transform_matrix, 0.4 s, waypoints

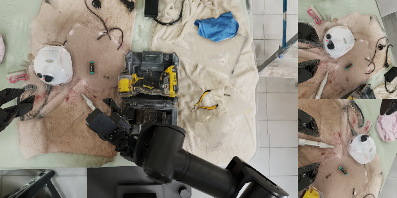R 321 139 98, 48 51 -72, 72 -69 -1, 60. L 361 337 178, 49 -28 -82, -48 -88 1, 32. Camera 292 -6 860, 8 -4 -100, -1 -100 4
right matrix: 0.503 0.722 0.475 0.321 0.516 -0.692 0.505 0.139 0.694 -0.009 -0.720 0.098; gripper: 0.060
left matrix: 0.724 -0.482 0.493 0.361 -0.394 -0.876 -0.278 0.337 0.566 0.007 -0.824 0.178; gripper: 0.032

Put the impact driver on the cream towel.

right matrix: 0.398 0.895 0.199 0.363 0.809 -0.445 0.384 0.046 0.433 0.008 -0.901 0.130; gripper: 0.068
